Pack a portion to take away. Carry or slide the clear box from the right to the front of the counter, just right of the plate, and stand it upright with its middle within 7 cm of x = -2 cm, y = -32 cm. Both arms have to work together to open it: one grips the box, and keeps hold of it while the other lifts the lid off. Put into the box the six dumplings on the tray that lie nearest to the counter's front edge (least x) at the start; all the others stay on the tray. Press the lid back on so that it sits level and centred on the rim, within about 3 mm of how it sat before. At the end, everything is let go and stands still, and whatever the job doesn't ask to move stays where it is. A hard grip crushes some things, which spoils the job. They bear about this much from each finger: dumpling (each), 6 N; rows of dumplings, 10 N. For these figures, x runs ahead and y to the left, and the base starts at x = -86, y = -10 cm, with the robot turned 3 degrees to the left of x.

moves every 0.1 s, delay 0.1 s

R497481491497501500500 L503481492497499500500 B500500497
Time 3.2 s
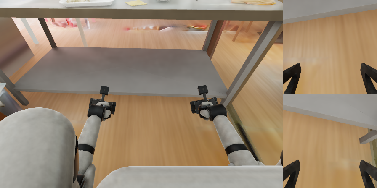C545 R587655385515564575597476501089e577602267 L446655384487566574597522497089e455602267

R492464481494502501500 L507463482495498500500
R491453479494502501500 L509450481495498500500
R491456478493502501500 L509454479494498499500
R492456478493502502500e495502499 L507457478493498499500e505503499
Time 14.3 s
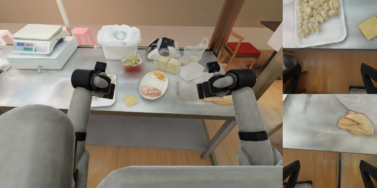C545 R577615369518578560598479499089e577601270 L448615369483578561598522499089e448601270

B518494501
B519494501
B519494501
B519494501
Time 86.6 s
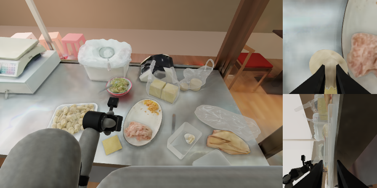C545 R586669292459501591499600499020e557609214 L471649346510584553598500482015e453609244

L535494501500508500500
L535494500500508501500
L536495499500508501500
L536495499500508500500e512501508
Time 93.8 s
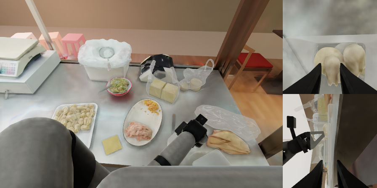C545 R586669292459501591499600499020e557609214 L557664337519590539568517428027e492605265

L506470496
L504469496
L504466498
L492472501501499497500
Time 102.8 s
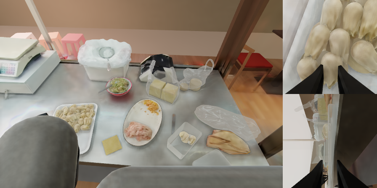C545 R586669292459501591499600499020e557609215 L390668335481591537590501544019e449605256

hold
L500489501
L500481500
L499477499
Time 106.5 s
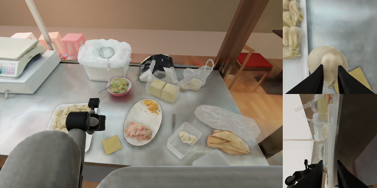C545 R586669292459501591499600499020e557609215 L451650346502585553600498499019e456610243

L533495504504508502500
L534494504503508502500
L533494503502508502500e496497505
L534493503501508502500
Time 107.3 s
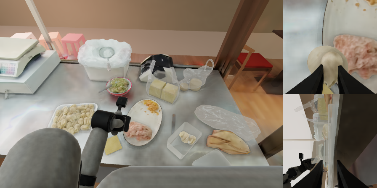C545 R586669292459501591499600499020e557609215 L481648346515584552597499474019e456609245

L534495500500508502500
L533494500500508502500
L534492501501507501500
L534493501501507501500
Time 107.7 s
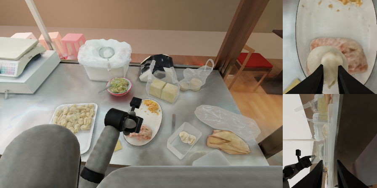C545 R586669292459501591499600499020e557609215 L495648344520585549593499463019e457609248

L535493500501507501500
L534493499501508501500
L534493497501508501500
L533494495501507501500e514500508
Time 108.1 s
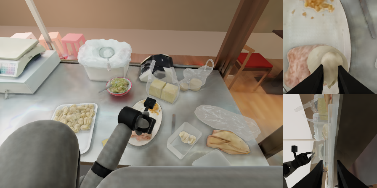C545 R586669292459501591499600499020e557609215 L511647342527585545587498451019e461609253

L534494494500507501500e516500507
L536494490497508499500
L536494489496508498500
L534494488496508498500
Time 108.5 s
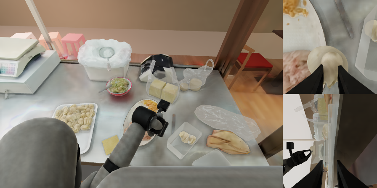C545 R586669292459501591499600499020e557609215 L522646338530587539583497444019e465609256

L535495485496508498500
L535495483495508498500
L533495484495508498500
L522494491498505498500
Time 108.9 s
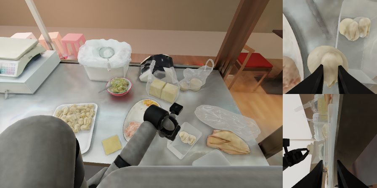C545 R586669292459501591499600499020e557609215 L535646331535589529576491436019e470608259

L518495493499504498500
L519496491498504499500
L521496489497505498500
L517495493498504498500
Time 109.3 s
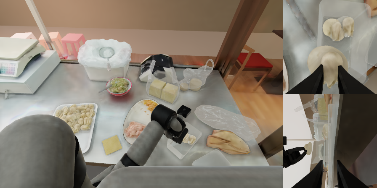C545 R586669292459501591499600499020e557609215 L542646327538590523572487432019e473608260

L513498495
L511499495500502499500
L510500497500502499500
L509501498
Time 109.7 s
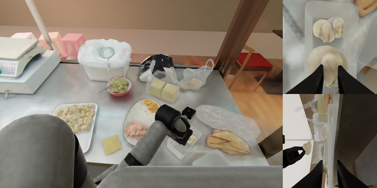C545 R586669292459501591499600499020e557609215 L545647325539590519570485430019e475608261

L511500498500502499500
L510498499
L509498499501502498500
L507496500
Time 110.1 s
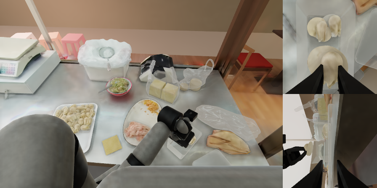C545 R586669292459501591499600499020e557609215 L547649323539590517569484429019e476608261

L505497501
L505496501
L505496501
L504496501
L504496501
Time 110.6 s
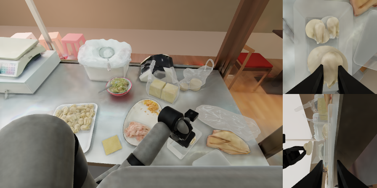C545 R586669292459501591499600499020e557609215 L548648323540590517568483429019e476608262

L503496502
L502497501
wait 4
L504512503
L508524507500499501500
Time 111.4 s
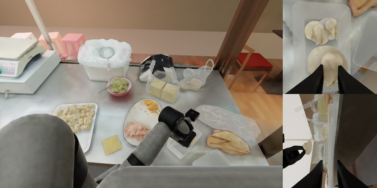C545 R586669292459501591499600499020e557609215 L549648324541589518568483428019e476608262

L506530503
L504522502
L501514500
L500513499
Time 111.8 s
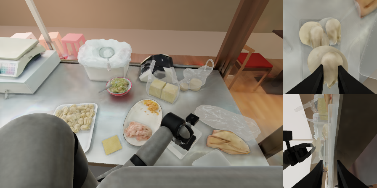C545 R586669292459501591499600499020e557609215 L552658325540590518568483429019e477607262

L500513499
L499513498
L500510499
L500509499
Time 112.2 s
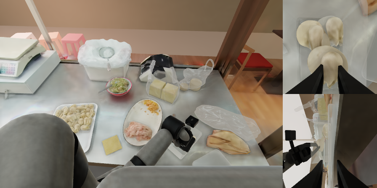C545 R586669292459501591499600499020e557609215 L552662325541589518568484429019e477607262

L500508498
L500508498
L500509498
L499507498
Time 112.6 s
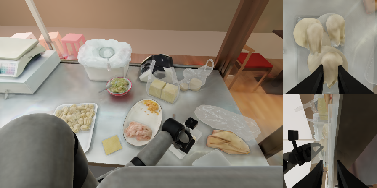C545 R586669292459501591499600499020e557609215 L553666325540590518568484429019e477607262

L499504498500500500515
L499502499500500500515
L499501499500500500509
hold
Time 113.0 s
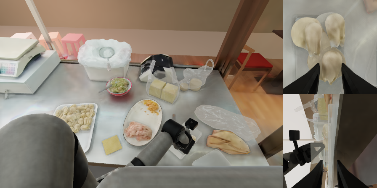C545 R586669292459501591499600499020e557609215 L553666324541589518568484429032e477607262

hold
L499502499
hold
hold
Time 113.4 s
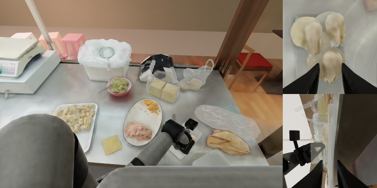C545 R586669292459501591499600499020e557609215 L553666324541589519568484429033e477608262

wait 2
L498488501
L497477502
L496469504
L497470504
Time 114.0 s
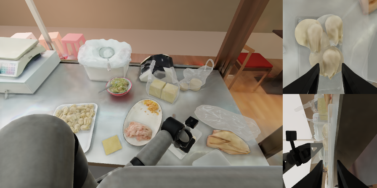C545 R586669292459501591499600499020e557609215 L552661324541589518568483429033e477608262

L496468504
L497466504
L489469510503497500500
L479475515505494500500
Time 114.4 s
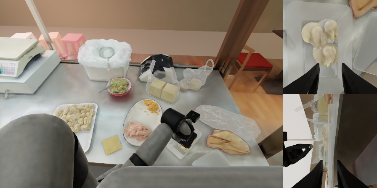C545 R586669292459501591499600499020e557609215 L551648325542589519568483429033e476608262

L468488517506492501500
L463499515506492502500
L474503509504495502500
L474500512505494501500
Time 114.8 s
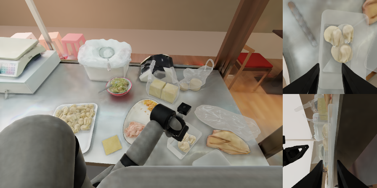C545 R586669292459501591499600499020e557609215 L540645330539588528574489434033e472608259

L469498517507492501500
L473499514505494502500
L474501511504494501500
L469498516507493500500
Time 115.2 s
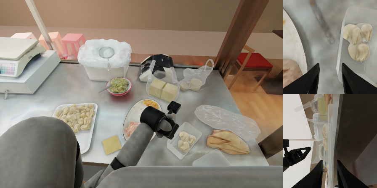C545 R586669292459501591499600499020e557609215 L532645335537585537578492438033e467609256

L474499512505494501500
L475501508504494501500e493501488
L470499512506493500500
L475498511505494501500
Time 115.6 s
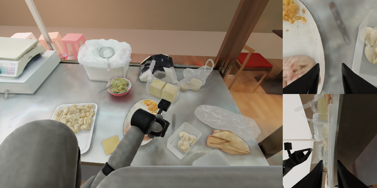C545 R586669292459501591499600499020e557609215 L519644341532581548585498447033e463609252

L476501507503495501500
L468499511504493500500
L474498509503494500500
L479499504500495500500
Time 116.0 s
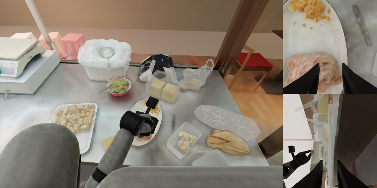C545 R586669292459501591499600499020e557609215 L509644344527580554588501453033e460609249

L473498506499494500500
L464498509499492500500
L465499505499492500500
L466501502498492500500
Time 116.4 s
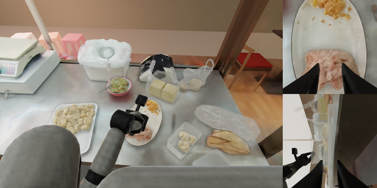C545 R586669292459501591499600499020e557609215 L498644347522579557592501461033e459610247

L465502502498492500500
L466500502498493500500
L466500501498493500500
L466500500498492500500
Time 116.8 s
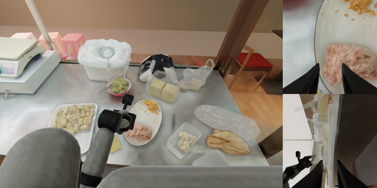C545 R586669292459501591499600499020e557609215 L483645349516581557596501472033e458610245

L465500499498492500500
L466500498498492500500
L466500497498492500500
L467501495498491499500e495499497
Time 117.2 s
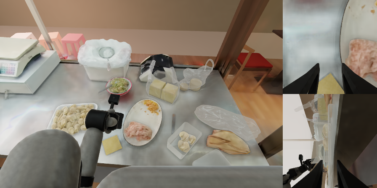C545 R586669292459501591499600499020e557609215 L468645348508582557598502483033e457610243

L467500494498490498500e497499497
L464500494498489500500
L463503491497489500500
L467503490497489499500
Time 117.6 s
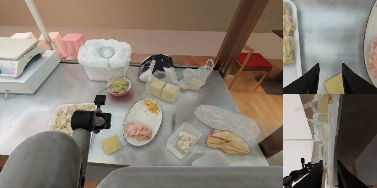C545 R586669292459501591499600499020e557609215 L454645346501583556600501496033e456610242

L467503489496489499500
L468502489497490498500
L468502489497490498500
L468502488497490498500
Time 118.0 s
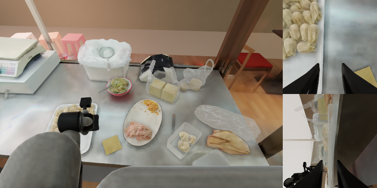C545 R586669292459501591499600499020e557609215 L440646342493585553599501511033e457610241

L470503488498490498500e498499501
L468501489498490499500
L466501489497489500500
L465501489497489500500
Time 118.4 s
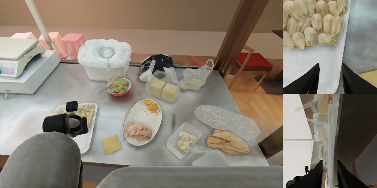C545 R586669292459501591499600499020e557609215 L427648337489587548597499525033e457610241

L467500491498490499500
L466500490498490499500
L467500490498490498500
L469500491498490498500
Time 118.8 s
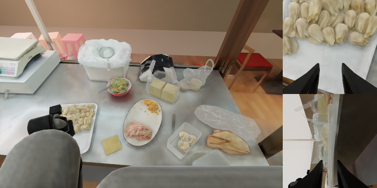C545 R586669292459501591499600499020e557609215 L410649331481589542591501540033e456610244

L469499492498490498500
L469499491498490499500
L467499491498489499500
L468504493498489499500
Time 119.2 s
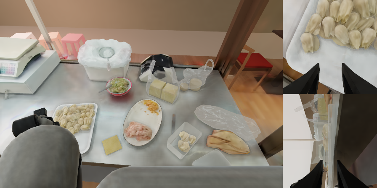C545 R586669292459501591499600499020e557609215 L399650328477590537586501551033e454609248

L470507495498490499500
L482504499500494500500
L487506503501497501500
L489510505
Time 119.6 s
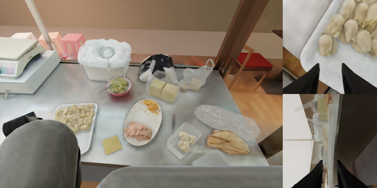C545 R586669292459501591499600499020e557609215 L390653326475591533580500560033e453607252

L490513503
L494505503
L497503507
L497504507
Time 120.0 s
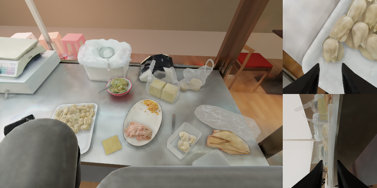C545 R586669292459501591499600499020e557609215 L387658326474591532579501561033e452606254

L498506506
L498504505
L498504505
L498504505
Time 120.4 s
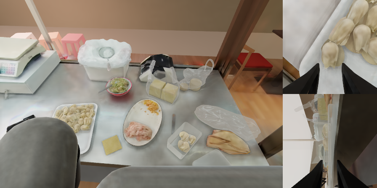C545 R586669292459501591499600499020e557609215 L386661328474591533579501561033e451606255

L498504505
L499501505
L499498504
L499497503
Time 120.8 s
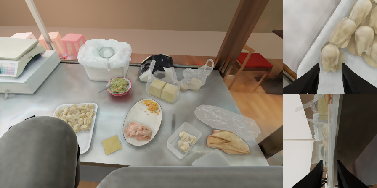C545 R586669292459501591499600499020e557609215 L385663328474591533579501561033e451606256

L500497503
L500498503
L500498502
hold
hold
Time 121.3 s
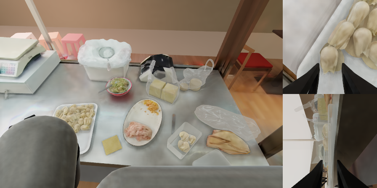C545 R586669292459501591499600499020e557609215 L385662329474591533579501561033e450605256

hold
L498503502500502500500
L496506503500504500500
L496509503
L495510503
L498509504
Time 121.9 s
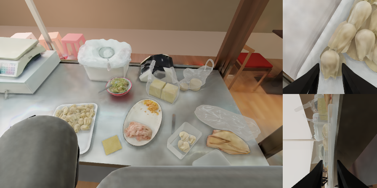C545 R586669292459501591499600499020e557609215 L384665330475591534581501559033e448605256

L498506503
L499502503
hold
hold
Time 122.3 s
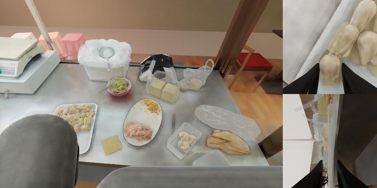C545 R586669292459501591499600499020e557609215 L383667331475591534581501558033e448604257

hold
L500500500500500499486
L500500500499500499486
L500499500500500500492
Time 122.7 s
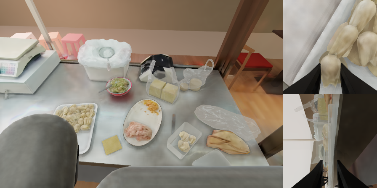C545 R586669292459501591499600499020e557609215 L383668331475591534581500558020e448604258

hold
hold
hold
L500491499
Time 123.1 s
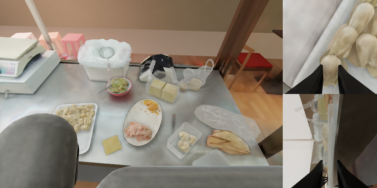C545 R586669292459501591499600499020e557609215 L383667332475591534581500558020e448604258

L500482499
L500477500
L498477499
L498486498
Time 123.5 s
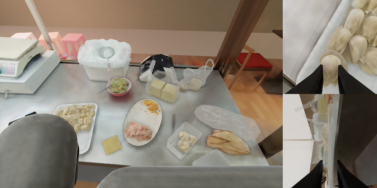C545 R586669292459501591499600499020e557609215 L384660333475591535582500557020e448604257

L498495498
L499499498
L499499498
L500499498
L500500498
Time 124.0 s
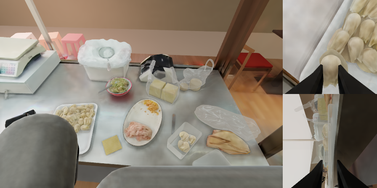C545 R586669292459501591499600499020e557609215 L384658333475590535582500557020e447604257

L499500498
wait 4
L512492502
L524484504
L533483509501502500500
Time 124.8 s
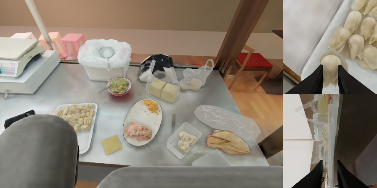C545 R586669292459501591499600499020e557609215 L385656332474591534581501558020e448604257

L535488510501504499500
L538496508501508499500
L539498509502510500500
L538500507502511500500
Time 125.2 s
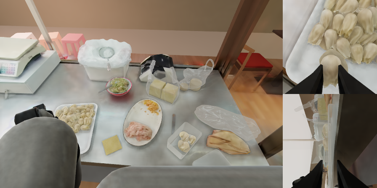C545 R586669292459501591499600499020e557609215 L398651335476590537585501552020e454607255

L538501507502511500500
L538500508502511500500
L538499509503511500500
L538498509503511500500
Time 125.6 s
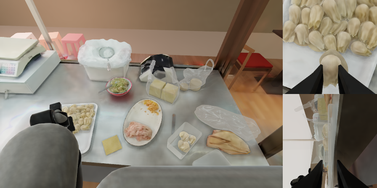C545 R586669292459501591499600499020e557609215 L413651338482589542592500539020e456609249

L537498509503511500500
L536497509503511500500
L536496510503511501500
L536497510503511501500
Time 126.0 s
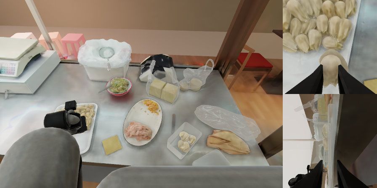C545 R586669292459501591499600499020e557609215 L430650342490587547597499523020e457610245

L535497510503511501500
L534496509504511501500
L535496508504511501500
L534497507503510502500
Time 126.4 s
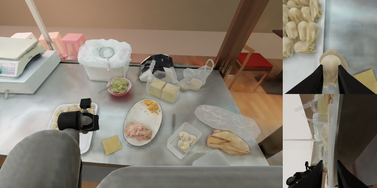C545 R586669292459501591499600499020e557609215 L443650345497586551600498509020e456610243

L534497507503510502500
L535495507503511501500
L535495506503511501500
L535495505503510501500
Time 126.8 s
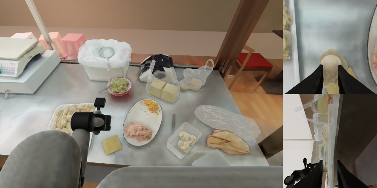C545 R586669292459501591499600499020e557609215 L459650346505585553600499493020e455610243

L535494505502509501500
L535493505502508501500
L534492504502508501500
L535493502501508501500
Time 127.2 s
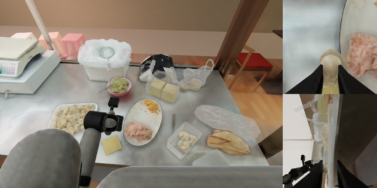C545 R586669292459501591499600499020e557609215 L474649346511584553598499481020e455609244

L535493502500508501500
L535494501500508501500
L535495500501508501500
L536495499500508500500
